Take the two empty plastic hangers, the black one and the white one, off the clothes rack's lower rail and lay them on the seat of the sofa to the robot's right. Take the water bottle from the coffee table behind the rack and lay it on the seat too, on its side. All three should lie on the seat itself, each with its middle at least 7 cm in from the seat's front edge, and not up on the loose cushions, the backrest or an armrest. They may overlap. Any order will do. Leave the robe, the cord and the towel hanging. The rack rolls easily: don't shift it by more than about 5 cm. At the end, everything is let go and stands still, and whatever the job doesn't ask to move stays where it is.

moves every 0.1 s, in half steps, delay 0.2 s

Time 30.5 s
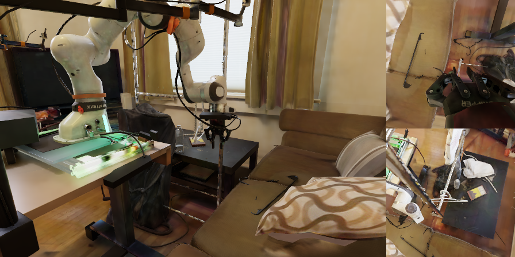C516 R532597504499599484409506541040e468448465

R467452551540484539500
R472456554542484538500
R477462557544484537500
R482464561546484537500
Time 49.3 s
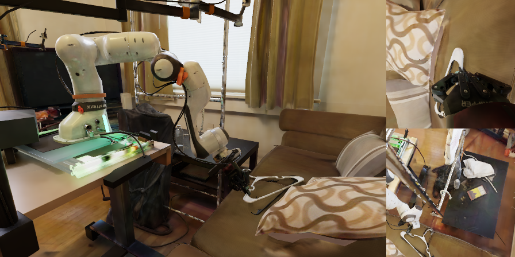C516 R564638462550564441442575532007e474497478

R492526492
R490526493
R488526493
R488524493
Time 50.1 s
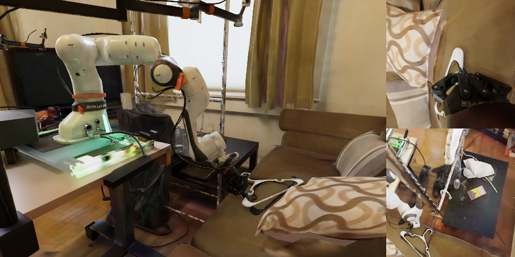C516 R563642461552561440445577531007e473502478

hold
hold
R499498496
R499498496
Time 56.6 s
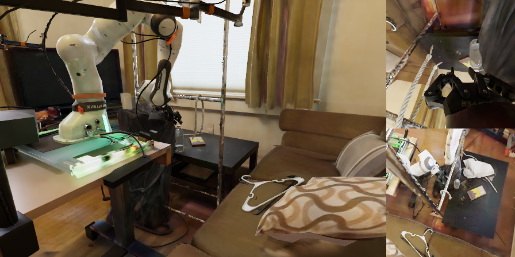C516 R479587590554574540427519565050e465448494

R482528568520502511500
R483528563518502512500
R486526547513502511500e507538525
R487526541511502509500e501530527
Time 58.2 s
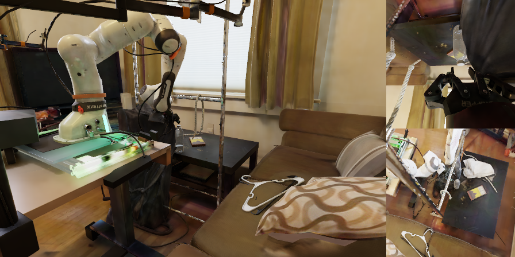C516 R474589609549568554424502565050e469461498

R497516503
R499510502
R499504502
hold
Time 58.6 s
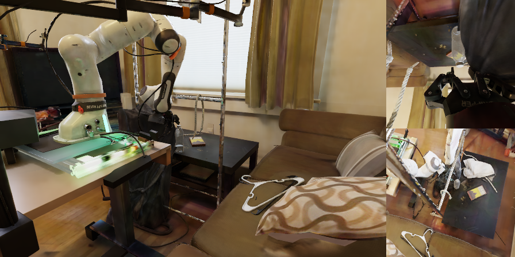C516 R474591609548569554425500566050e469461500

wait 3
R506508507
R513518515
R519526522
R520532526
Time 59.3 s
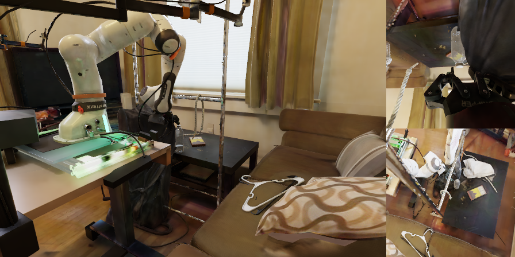C516 R474592610548569554425500566050e468462501

R516534527
R511532524
R505526519
R503524518
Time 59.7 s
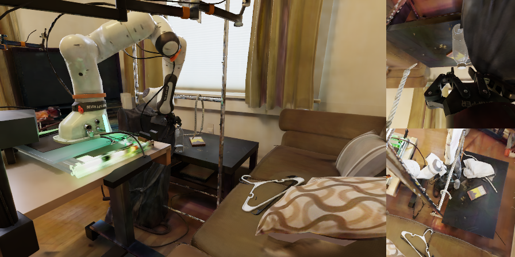C516 R477594612548569554425500566050e468464503

R504522515
R505522517
R505522519e497522518
R502520516e497518518
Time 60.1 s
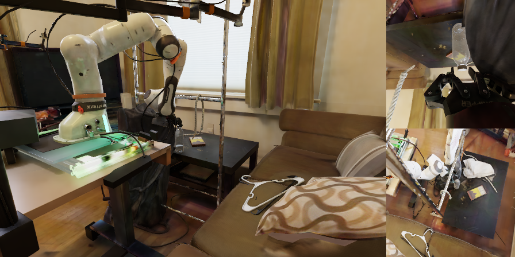C516 R478597614548569554425500567050e469467504

R500516515
R495512512
R494510510
R494510508
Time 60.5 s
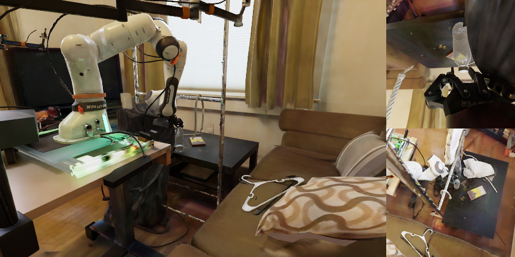C516 R480598615548569554425500566050e468468505

R494510508
R493510506
R493508506
R495504504
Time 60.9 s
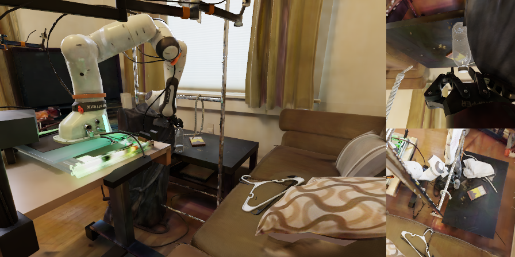C516 R480599615548569554425500566050e468468506

R497502503
hold
hold
R502496499
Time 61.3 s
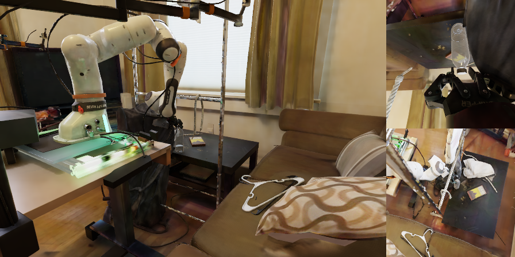C516 R479600616547569554425500566050e468469506

R502496499
R502496499
R502496499
R502496499
hold
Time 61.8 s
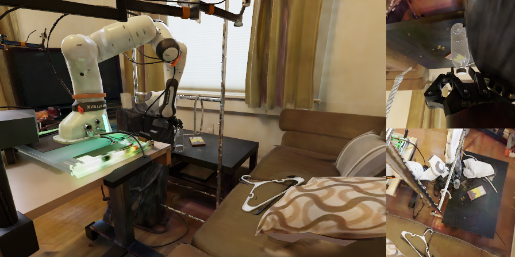C516 R479600616547569554425500566050e468470506

hold
hold
hold
hold
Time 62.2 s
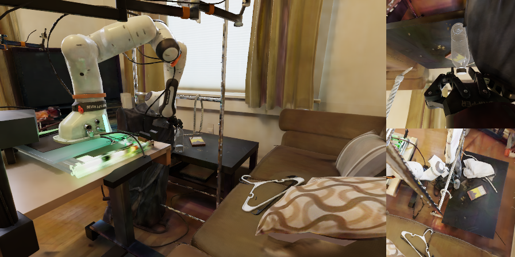C516 R479600616547569554425500566050e468470506

hold
hold
hold
hold
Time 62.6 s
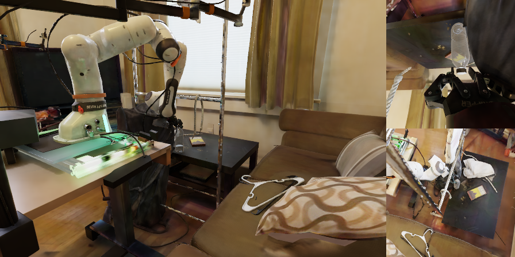C516 R479600616547569555425500566050e468470506

hold
hold
R499500496500500500460
R499500496500500500460
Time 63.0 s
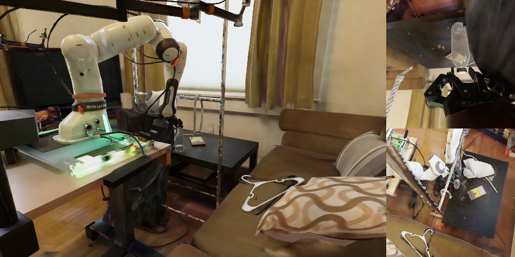C516 R479599616548569555425500566050e468470506

R499500496500500500460
R497502497500498500462
R497502497500498500471
R497502497500498500471
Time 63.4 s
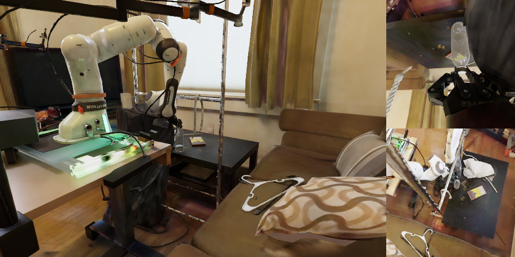C516 R479599616548569555425500566030e468470506

R497502497500498500471
R497502497
hold
hold
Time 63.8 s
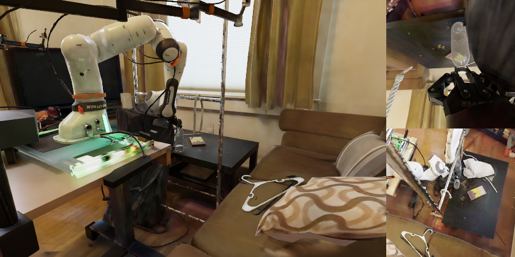C516 R479599616547569555425500566029e468470506

hold
hold
hold
R498490492
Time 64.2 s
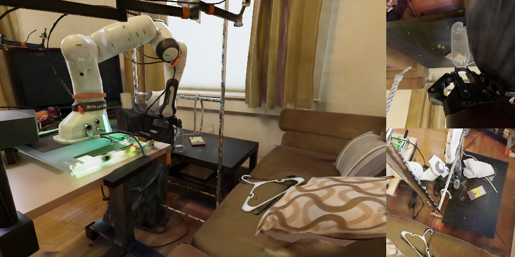C516 R479599616547569555424500565029e468470506

R496478487
R495468481
R496458480
R503460487
R508466492
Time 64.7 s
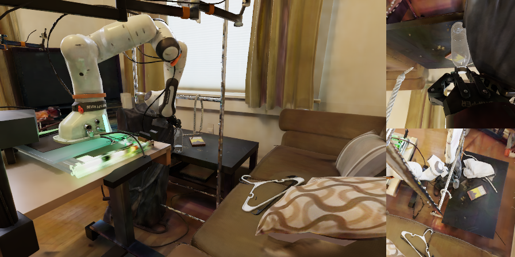C516 R477599614546569555424499565029e469468505

R511474495
R510480499
R508484500
R506490500
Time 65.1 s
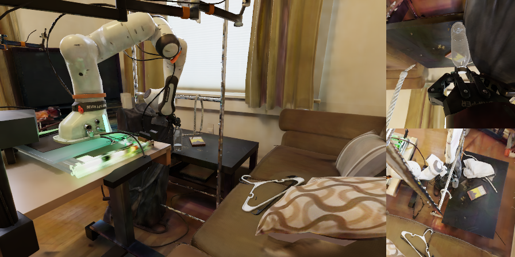C516 R477596613546569556423500564029e469466503

R504494499
hold
hold
hold
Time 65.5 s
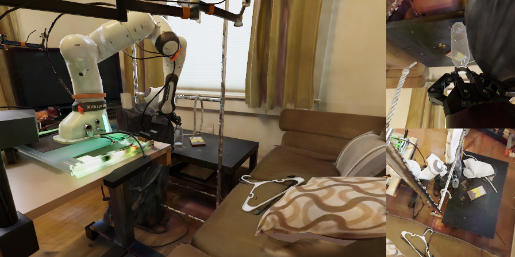C516 R478594613547569555424500565029e468464503

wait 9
R501504502
R499504502
R499504502
R499504502
R499504502
hold
hold
hold
hold
hold
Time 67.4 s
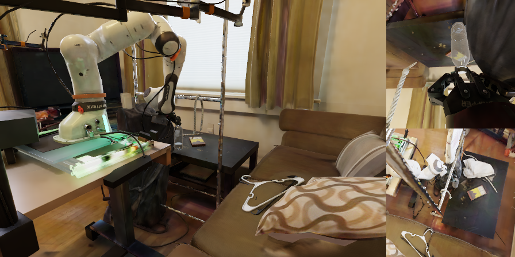C516 R478594613547569555424500565029e468463503

hold
R507500475492500502490
R511498449487498504490
R514496423479496506490
R516488402474492505490
R514480396474490505490
R515474390473490506490e490426451
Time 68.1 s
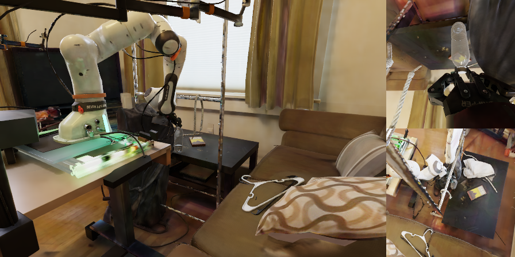C516 R479596609547572551425501567029e468463503

R512474387473490506490e488426451
R508478383471488506490
R502480406476490505490
R502484406476490505490
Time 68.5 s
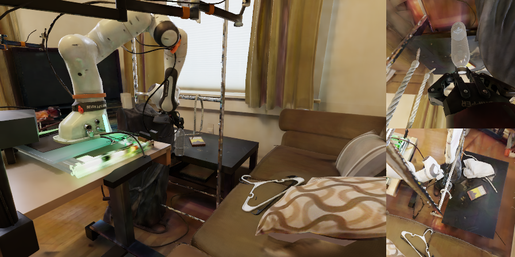C516 R483596594543580541424508565029e468456497

R504486405476490505490
R508490396474490505490
R507488413478490504490
R508492412478490504490
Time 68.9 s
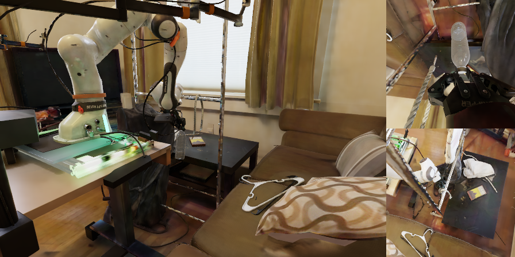C516 R486596582541585533423513562029e466450495

R508494410477490507490e487464477
R511500399473490508490e487466477
R506498417479492506490
R507498415479492506490
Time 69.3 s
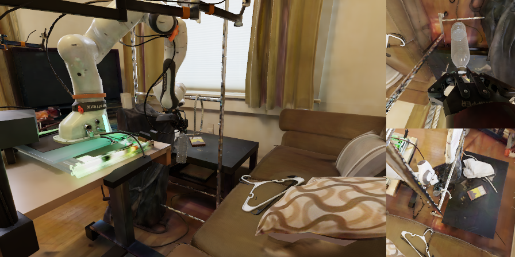C516 R489598570539589524421518559029e465447493

R506500411477492507490
R510502402475490507490
R506498419479490506490
R506500419479490506490
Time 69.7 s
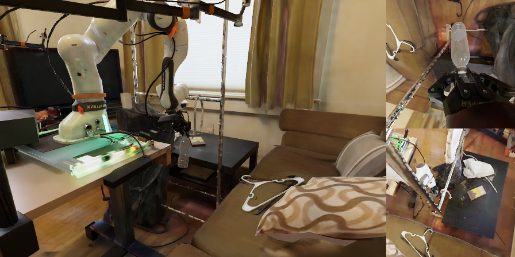C516 R493600558537592514421523556029e464445492

R506500417477490507490
R507504409475490507490
R502500427481492507490e492482488
R503500422479492508490e494484485
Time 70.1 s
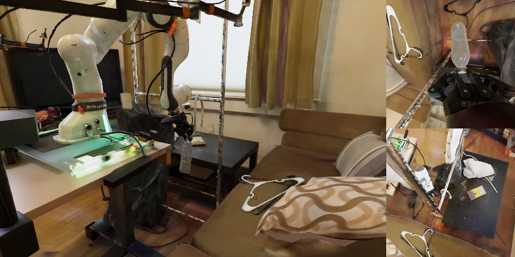C516 R496602548535594505419527553029e464444491

R504502418479492508490
R508506404476490509490
R506504417479492506490
R507504415479492506490
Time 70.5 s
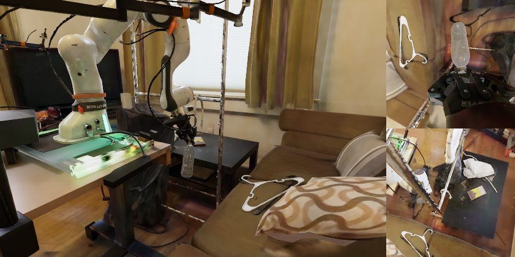C516 R500604536532595495418531548029e464444490

R509506414477492508490
R513510405474490510490
R509506421479492508490
R513510420479490508490
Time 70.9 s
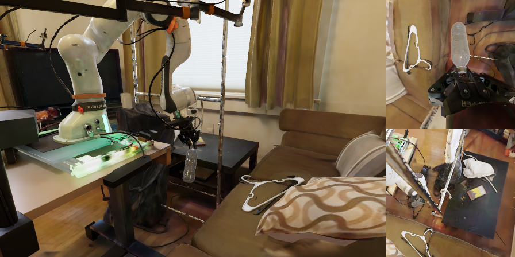C516 R503607524530594485416533544029e464444489

R514514417480490510490
R519518407477490513490
R514518425482490511490
R514524423483490513490
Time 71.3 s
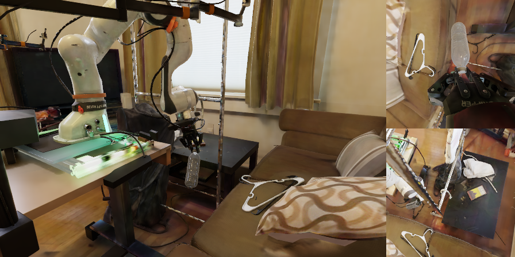C516 R506608513528593476414535538029e465444488

R513530420483490515490
R516534408480490518490
R510532426484492517490
R512534426486490516490e520532459
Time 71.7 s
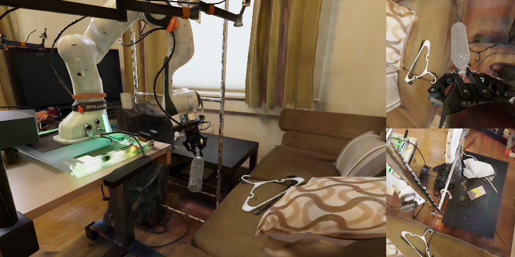C516 R510609501525592468412535532029e466446486

R513536421485490519490e521536457
R517538412483488521490
R511534428486490518490
R512536426489490520490
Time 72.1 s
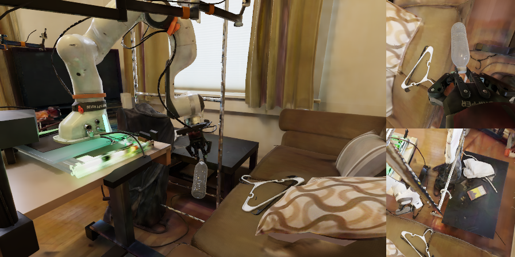C516 R514612490520590461409532527029e468449482

R514536423487488520490
R517538414486488523490
R513534430489490520490
R513538428490490522490
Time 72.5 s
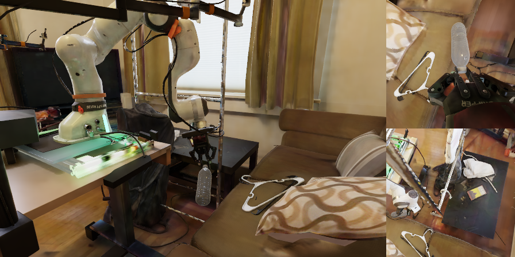C516 R517615479515588456406527521029e470453478

R513540421488488524490
R517542412487488527490
R513538428490490524490
R513542428490490524490
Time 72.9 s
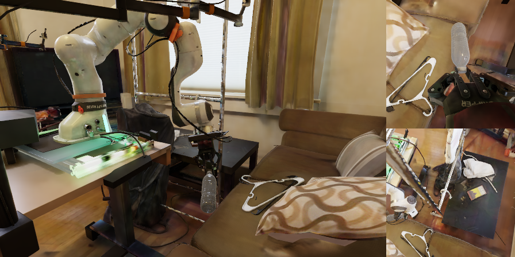C516 R521618469510586450403520516029e472457475

R514546423491490526490
R517548414489488528490
R512544432492490523490
R512554432491492521490
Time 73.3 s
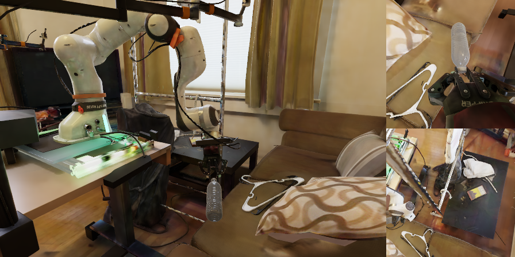C516 R525621458504584445401512511029e473463471

R509562431488494518490
R509566431486494518490
R507572436485496515490
R505572443487496512490
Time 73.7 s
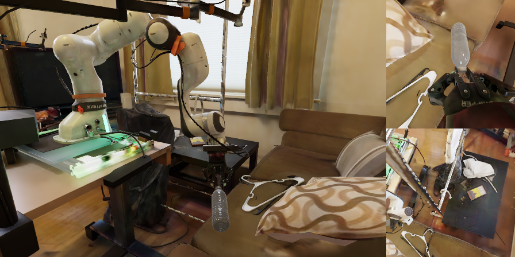C516 R528626448500581441400505507029e474470469

R503566451488498510490
R501558458490498509490
R499546467492498508490
R498538471491498507490
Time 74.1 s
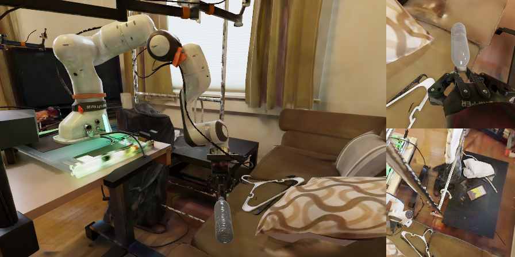C516 R530633441498577436400502507029e475480468

R495534476493498506490
R493532477493498506490
R492530477494498508490
R491530476494498508490
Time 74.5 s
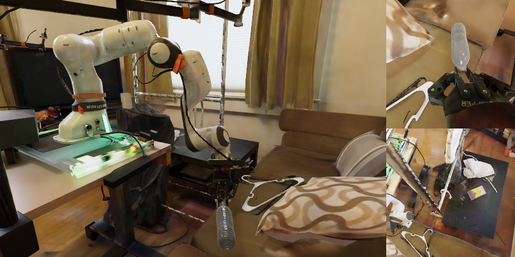C516 R532637438497575434400502506029e475486468

R491530476494498508490
R490528478494498508490
R487524483496498507490
R486520487498498507490
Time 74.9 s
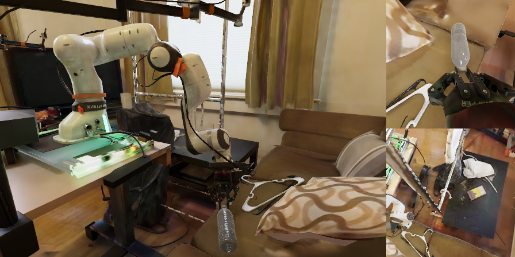C516 R532639436498574432400502506029e475489468

R484516488498498507490
R484512488498500507490
R484512488498500507490
R487512489498500507490
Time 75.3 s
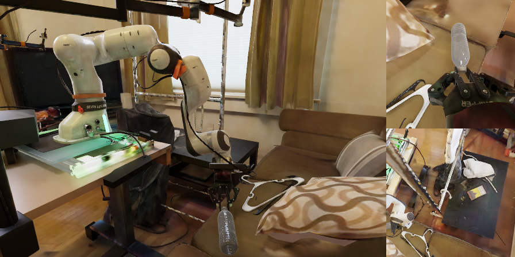C516 R533640435498573432400502506029e475491469

R490510494
R495506497
hold
hold
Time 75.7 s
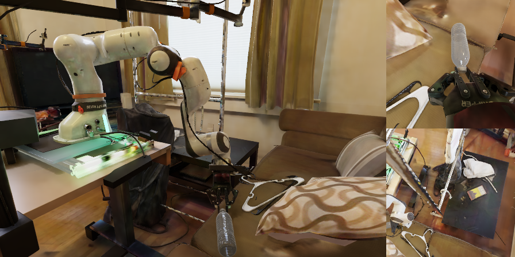C516 R531642434496572431400499505029e475492469

hold
hold
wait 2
R498500501502500499540
R498500501502500499540
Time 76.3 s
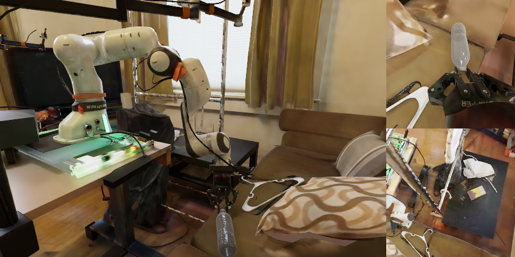C516 R531642434495572431400499505029e475492469

R498500501502500499540
R499500502502500499540
R499500502502500499540
R499500502502500499534
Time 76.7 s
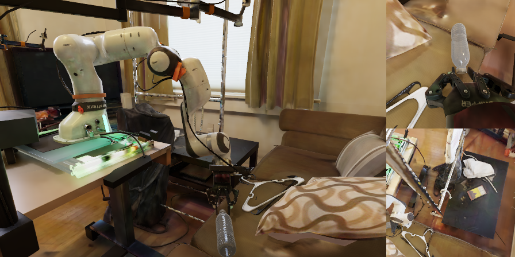C516 R531642434495572431400499506050e475492468

R501500502500498500525
R501498502500498500517
R501498502500498500508
hold
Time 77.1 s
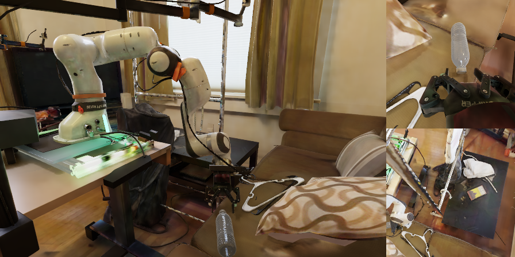C516 R531642434495572431400499506085e475492468

hold
hold
hold
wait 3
R499490502
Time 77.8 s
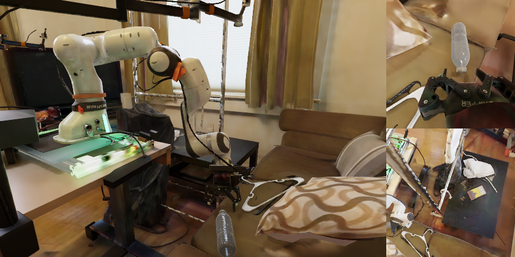C516 R531642434495572431400499505089e475492468

R500480506
R500458515
R502438520
R499410532
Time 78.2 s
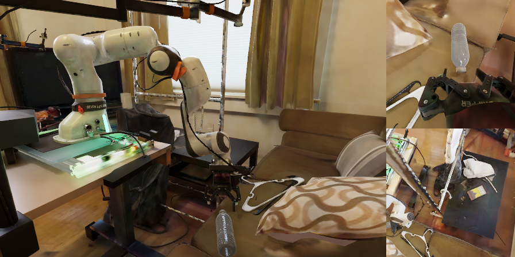C516 R531641434495572431400499505089e475491468

R492388540
R480370554
R468358563
R457358568496506499500
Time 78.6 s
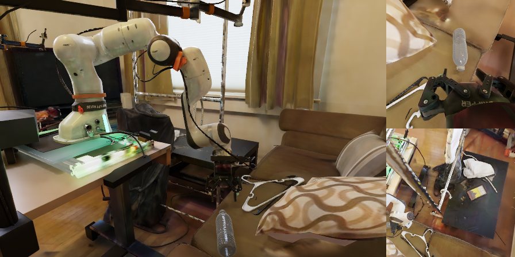C516 R533631439497574432400499503089e475481469

R451362568496506499500
R451380555496508499500
R454396544496508501500
R465430524496508501500
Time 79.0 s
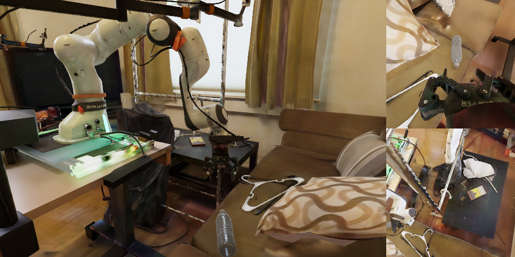C516 R530613450498574432400499502089e473464472

R474458510496508501500
R481480499496508501500
R486494496496510499500
R490498494496510499500
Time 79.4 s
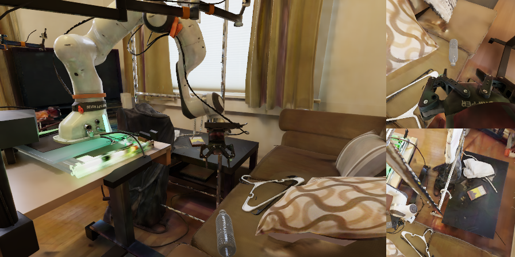C516 R527603455498574432400499502089e470453474

R493496496496508499500
R498498499498506499500
hold
hold
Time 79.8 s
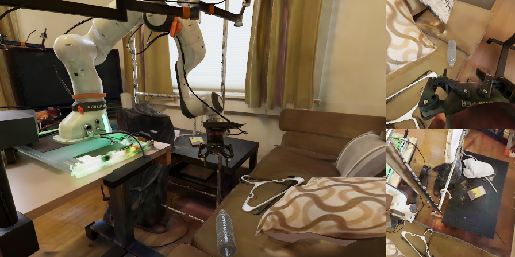C516 R525602454497573432400499504089e470453474

R504498501
R506498498
R506500498
R505500496
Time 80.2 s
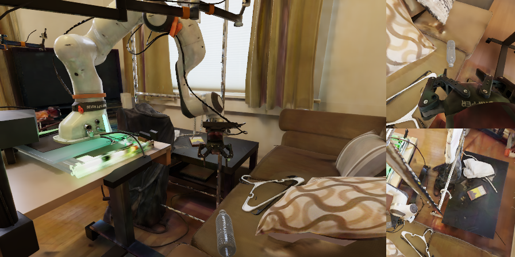C516 R525602455496573431400499505089e470453475

hold
hold
hold
hold
